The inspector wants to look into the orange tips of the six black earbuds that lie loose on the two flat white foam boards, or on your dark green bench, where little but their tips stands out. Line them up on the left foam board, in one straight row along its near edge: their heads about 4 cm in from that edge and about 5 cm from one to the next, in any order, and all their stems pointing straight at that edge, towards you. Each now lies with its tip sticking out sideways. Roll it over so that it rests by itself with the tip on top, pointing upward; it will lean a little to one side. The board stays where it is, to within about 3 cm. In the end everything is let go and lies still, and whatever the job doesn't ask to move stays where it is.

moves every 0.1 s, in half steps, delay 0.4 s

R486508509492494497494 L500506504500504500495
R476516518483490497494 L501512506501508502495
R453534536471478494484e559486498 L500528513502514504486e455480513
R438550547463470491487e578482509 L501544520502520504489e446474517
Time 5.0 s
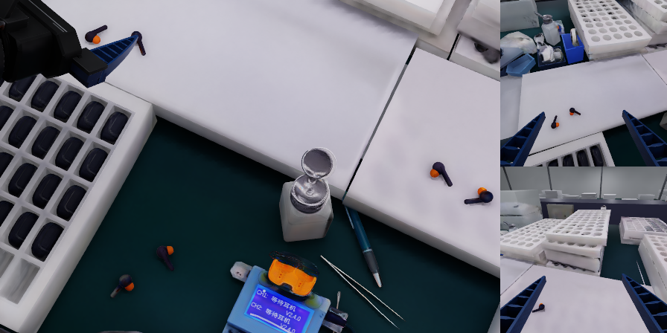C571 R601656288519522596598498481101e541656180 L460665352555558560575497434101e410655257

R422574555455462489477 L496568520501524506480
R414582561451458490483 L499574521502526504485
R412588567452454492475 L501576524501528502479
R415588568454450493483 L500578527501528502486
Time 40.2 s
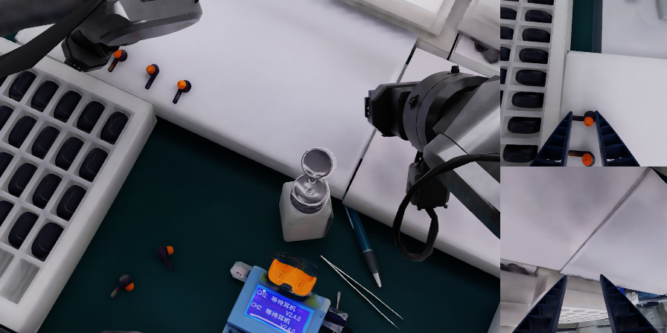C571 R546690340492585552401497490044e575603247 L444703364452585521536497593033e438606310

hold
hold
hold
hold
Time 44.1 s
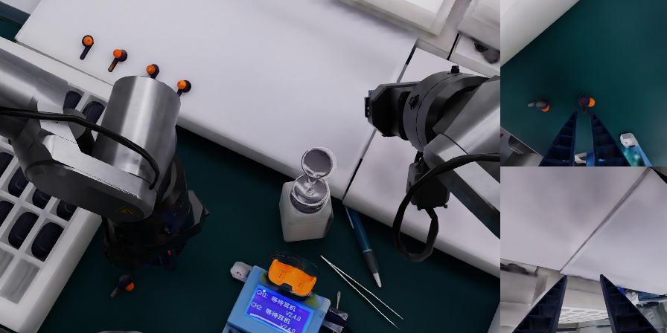C571 R546690340492585552401497490044e575603247 L474716293498599488583508555016e422606310

L500504500500502500484
L500502500501502502484
L502500499501500502495
hold
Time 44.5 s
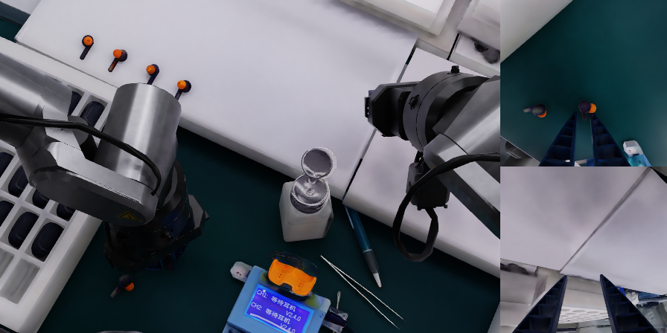C571 R546690340492585552401497490044e575603247 L474718293498599488583508555016e423607310

hold
hold
hold
hold
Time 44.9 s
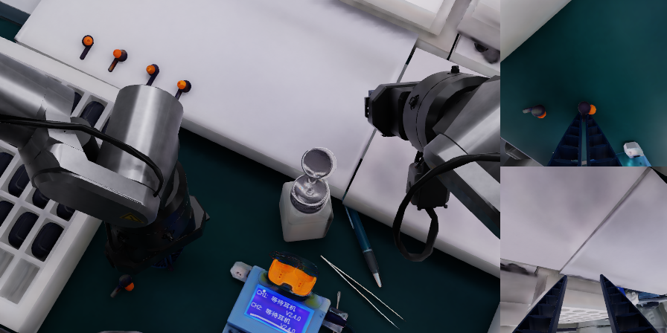C571 R546690340492585552401497490044e575603247 L474719293497599488583509555004e424607310

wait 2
L501488502
L501478502
L504454513502486499497
L509434522504472500497
L517438541507454501497
L523450553508438503497
L525460566510424502497
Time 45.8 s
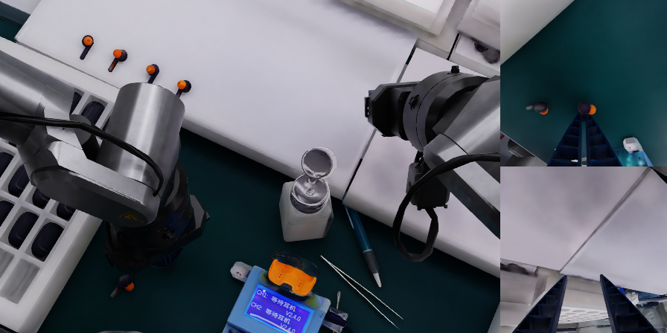C571 R546690340492585552401497490044e575603247 L474714293497599488581509557004e423605310

L528462573511416499497e490500498
L528468573510414497497e493506499
L528472573510412497497
L527476574509414496497
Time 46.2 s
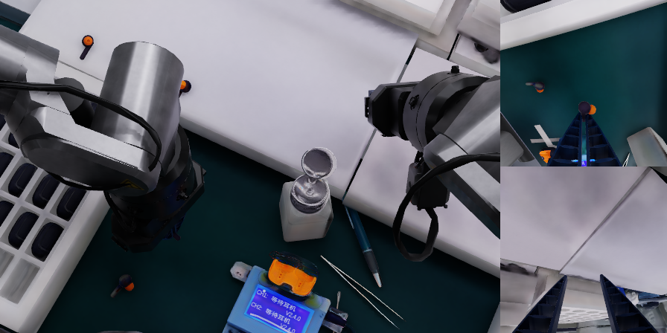C571 R546690340492585552401497490044e575603247 L478704303499600493548506587004e421600311

L530476572508414494497
L530478572507414492497
L533480573507416492497e518518500
L531484574506414490497e520522499
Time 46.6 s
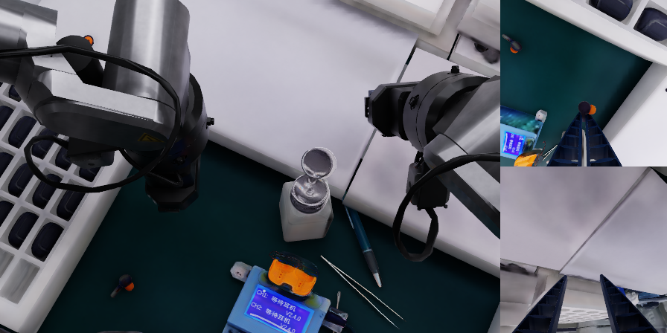C571 R546690340492585552401497490044e575603247 L483698318503600501485499599004e421600311

L528490568505412487497
L527492569504416485497
L528492571504416485497
L530496572505414482497
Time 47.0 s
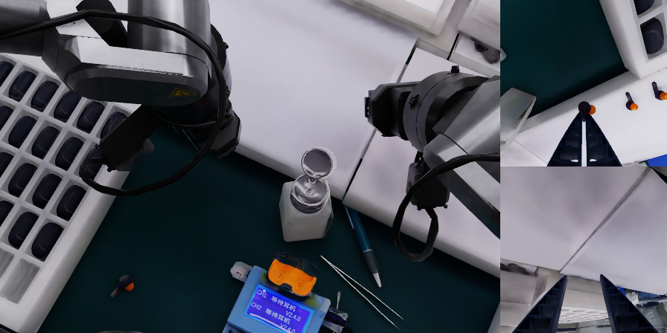C571 R546690340492585552401497490044e575603247 L490694333505599509427498569004e426601311

L530498572504416480497
L526508563502426481497
L524514555501436484497
L518530538500456487497
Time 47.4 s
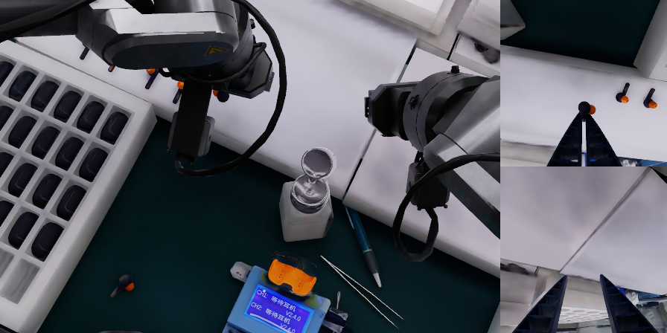C571 R546690340492585552401497490044e575603247 L495694348508598517401506510004e432605310

L513544527502470490497e530538483
L501542511500484496497e518534487
L502530499
L499516503
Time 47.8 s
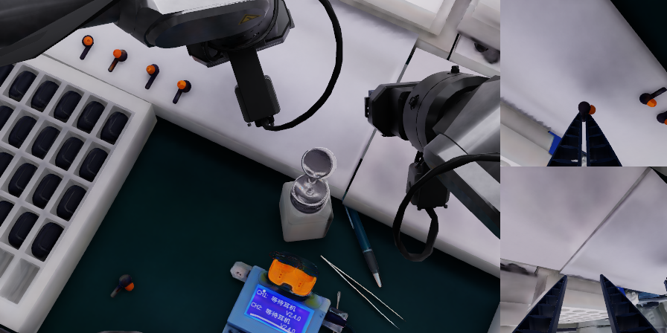C571 R546690340492585552401497490044e575603247 L500697359511597522408519465004e440609309

L500510500
L498506501500500500514
L500502500500500500513
L500500500500500500509
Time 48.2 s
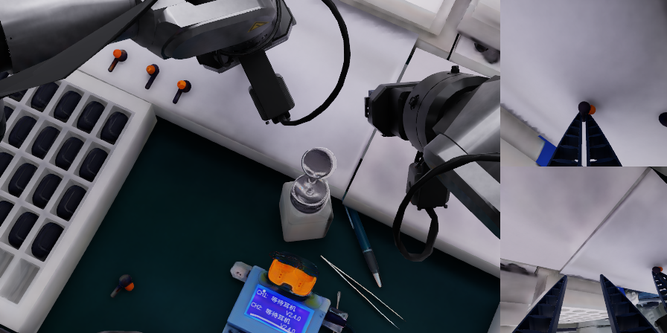C571 R546690340492585552401497490044e575603247 L500703361511597523411520459004e443614307

hold
hold
hold
hold
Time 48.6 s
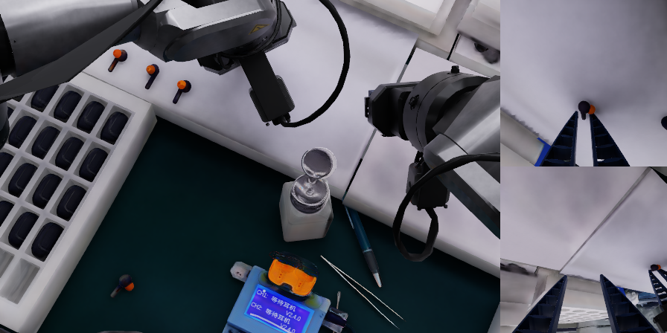C571 R546690340492585552401497490044e575603247 L500704361511597523411520459015e444614307

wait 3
L500488500
L500476500
L499460503500490491500
L501452502498480483500
L496464500495468471506
L494482496493458463506
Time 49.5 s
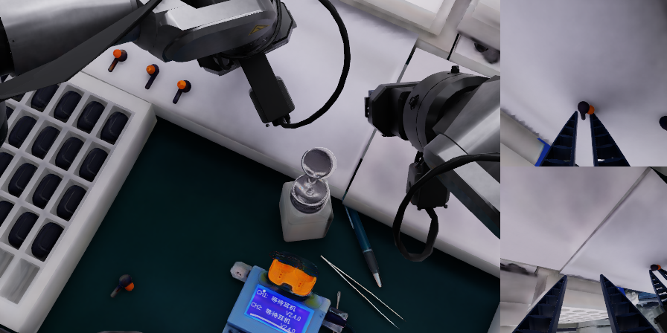C571 R546690340492585552401497490044e575603247 L500702360511597523411520460015e441613308

L488494494489452454508
L491498495486448449505
L487502495479446448508
L490504494477448447506
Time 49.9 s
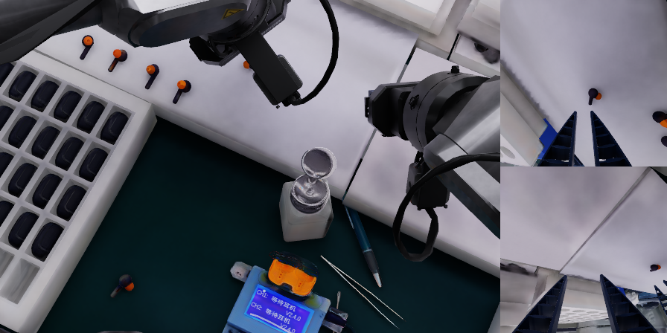C571 R546690340492585552401497490044e575603247 L500695360524594525428535440021e431612308

L488506494471450445508e436548460
L489508492467454445505e445552455
L487512495461454446507
L488512497459456447505
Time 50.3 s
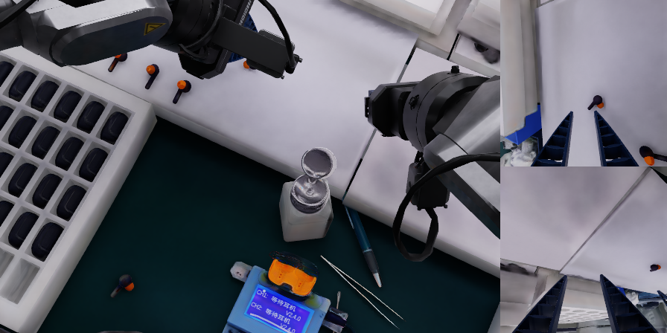C571 R546690340492585552401497490044e575603247 L500694360549582528473545415030e415618304

L490514498461464452507
L492516497464472457500
L493514499472480469500
L493514499480486481500
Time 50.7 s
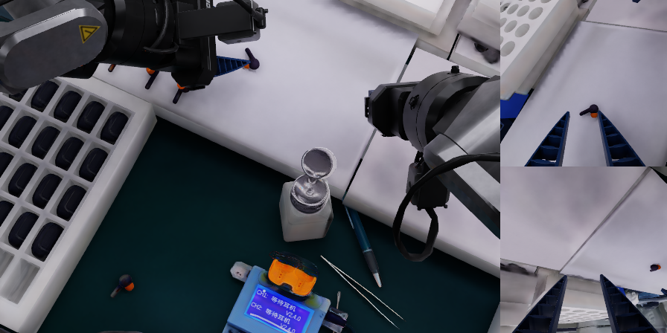C571 R546690340492585552401497490044e575603247 L499695358571565528517522404039e406627296

L498506501490492489500
hold
hold
hold
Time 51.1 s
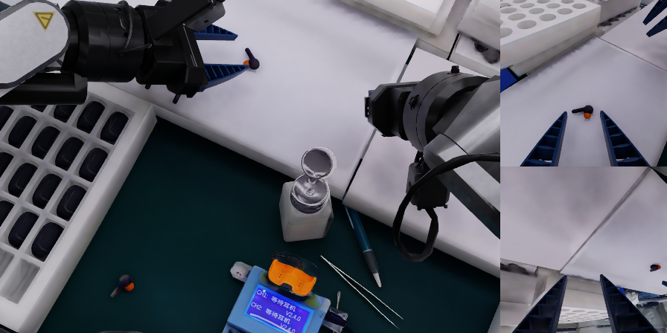C571 R546690340492585552401497490044e575603247 L497698358580553527534497406043e406635290

hold
L506510504
L513520505
L521522507
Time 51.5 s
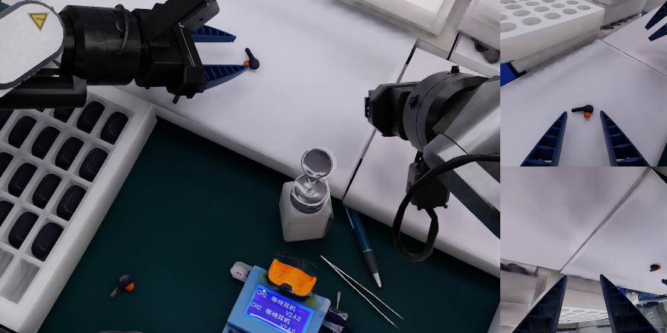C571 R546690340492585552401497490044e575603247 L497698358581552527535495406043e407636289

L522522509
L517516507
L513510505
L506504504500500500477
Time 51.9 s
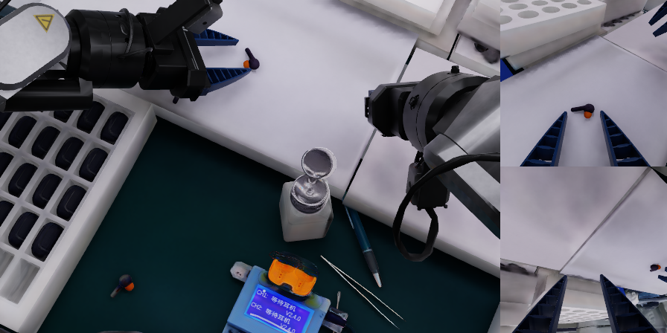C571 R546690340492585552401497490044e575603247 L499702358581552527535495406043e410638289

L502502499500500500477
L499502498500500500487
L499502498501500502492
L499500498501500502492
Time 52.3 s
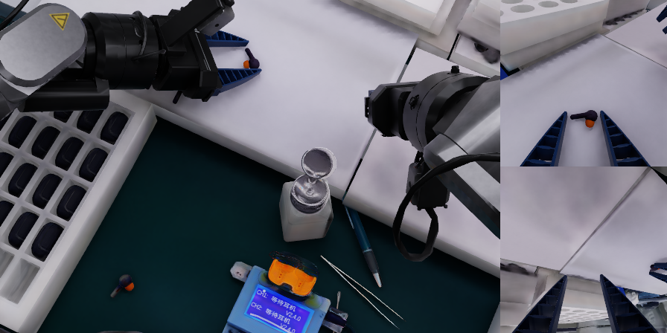C571 R546690340492585552401497490044e575603247 L502704360581552527535495406034e414639290

L499498498501500502492
hold
hold
hold
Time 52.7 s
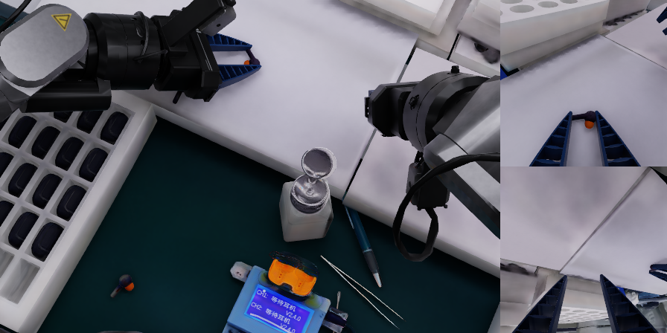C571 R546690340492585552401497490044e575603247 L502704359581552527535495406030e414639290

hold
hold
hold
L498490501
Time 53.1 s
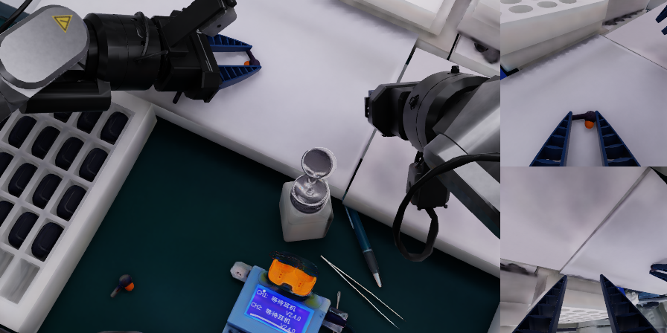C571 R546690340492585552401497490044e575603247 L502704359581552528535495407030e414639290

L498478501
L499464498488496499490
L497456493477492498490
L495462489463484498490
L492476484450478497490
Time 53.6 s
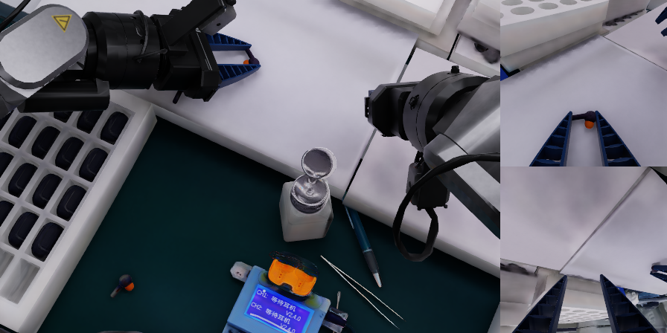C571 R546690340492585552401497490044e575603247 L502702359581552528536495407030e412637290

L490486478440472500490
L488486479434466501490
L489486477432464502490
L489488477433462503490
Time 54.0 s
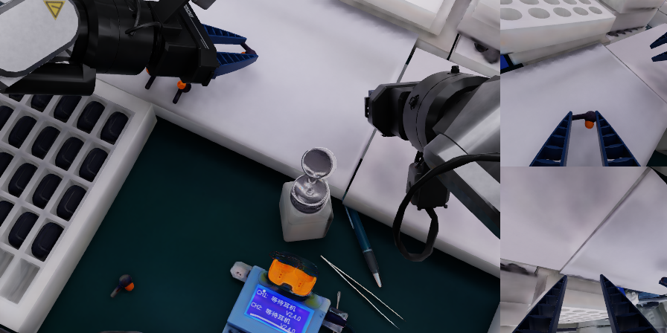C571 R546690340492585552401497490044e575603247 L500696357578558522547468418030e407631294

L489490477435460507490e504482513
L490492478437458508490e507486510
L490494480438456510490
L488496479439456512490
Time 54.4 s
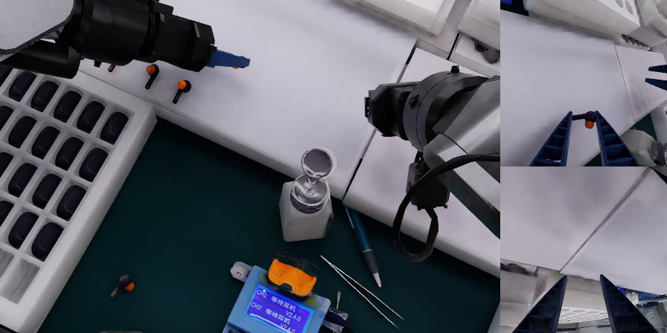C571 R546690340492585552401497490044e575603247 L497694352573568511566436460030e406625298

L486496480440452513490
L487498477442452517490
L489504481451458517490
L490510485459462515490
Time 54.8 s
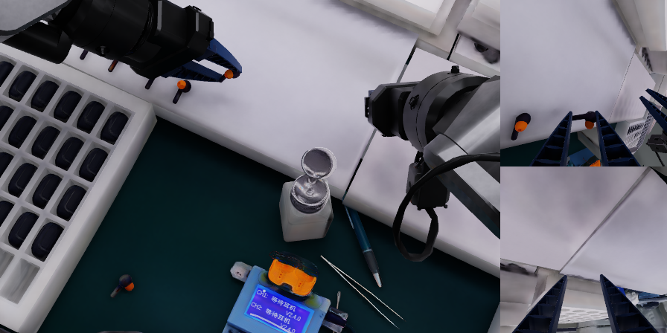C571 R546690340492585552401497490044e575603247 L494693347565576500575436517030e407621301

L495522489469474510490
L488532497481482511490
L498530496491490504490e524484513
L502522499
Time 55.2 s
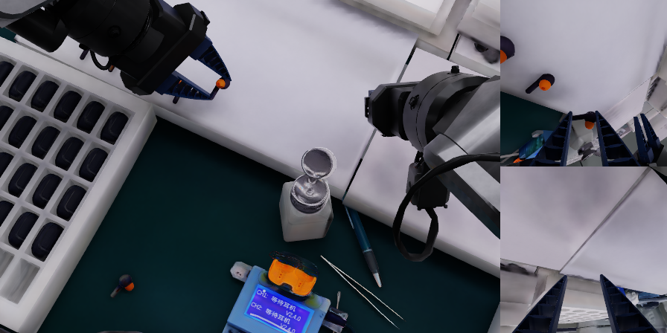C571 R546690340492585552401497490044e575603247 L492695342559580489567459562030e410616304

L503514501
L504508500
L502504499498500501516
L504502498498500501516e506492504
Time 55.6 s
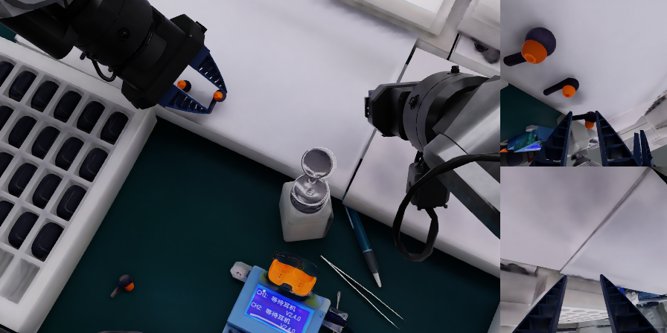C571 R546690340492585552401497490044e575603247 L490701342556582488564468570030e414611307

L506498499499500498511
L505496502
hold
hold
